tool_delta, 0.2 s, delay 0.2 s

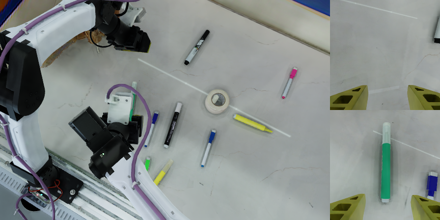R -110 690 178, 8 78 62, 99 -2 -10, 48. L -77 690 396, 47 88 1, 83 -44 -33, 39. Camera 758, 0 96 28, 100 0 0

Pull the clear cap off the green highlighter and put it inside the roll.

R504498506501500500501 L500500500500500500501
